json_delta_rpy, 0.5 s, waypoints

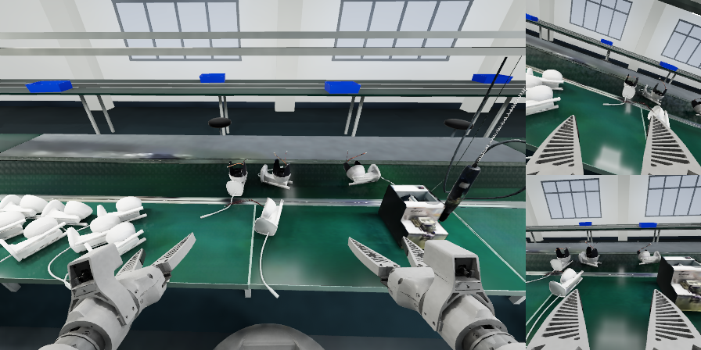R 220 -250 216, 94 3 -35, 2 -100 -2, 119. L 221 253 206, 93 -1 -37, 11 -95 30, 119. Base. Camera -112 24 627, 84 0 -55, 0 -100 0

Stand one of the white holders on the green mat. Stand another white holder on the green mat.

{"right": {"position": {"x": 0.1, "y": 0.0, "z": 0.2}}, "left": {"position": {"x": 0.0, "y": 0.0, "z": 0.1}}, "base": {"forward": 24.9, "left": 1.4, "turn_left": -0.1}}
